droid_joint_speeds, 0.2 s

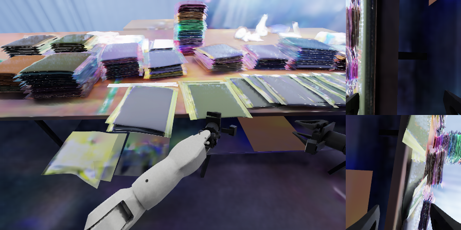R joints 19 -48 -24 110 32 24 33, 551 -459 67, 85 40 -34, 31 15 94, 54. L joints 32 12 -53 -90 -52 32 27, 679 -161 -17, 84 -42 -35, -40 -3 -92, 89. Torso joints -374. Base. Head 0 44. Camera 158 56 513, 73 1 -68, 0 -100 -2

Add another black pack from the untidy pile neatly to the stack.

[0.00, 0.00, 0.00, 0.00, 0.00, 0.00, 0.00, 0.40, -0.06, 0.05, -0.05, -0.09, -0.11, 0.03, -0.17, 0.21, 0.000, 0.000, 0.000, 0.00, 0.00, 0.00]
